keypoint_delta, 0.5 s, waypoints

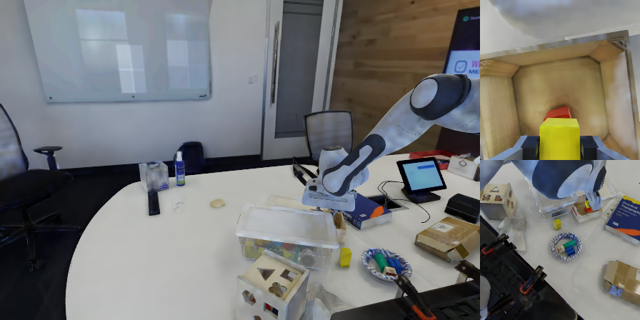R 368 585 959, 6 100 1, -94 6 34, 30. Camera 660, 1 35 94, 100 -2 0

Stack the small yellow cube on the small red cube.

R514508536477496451487496452
